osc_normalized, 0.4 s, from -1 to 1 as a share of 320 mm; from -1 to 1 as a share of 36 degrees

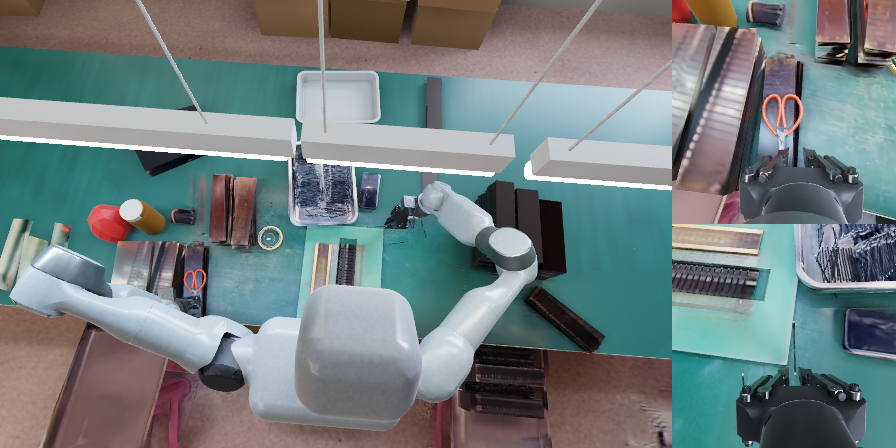R 509 -174 15, -7 42 -91, 99 15 0, 16. L 164 477 103, 34 8 -94, 23 -97 0, 21. Camera 32 -9 1386, 32 2 -95, 8 -100 1

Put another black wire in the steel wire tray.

[0.002, -0.001, -0.014, 0.000, 0.000, 0.000, 1.00, 0.000, 0.000, 0.000, 0.000, 0.000, 0.000, 0.51]
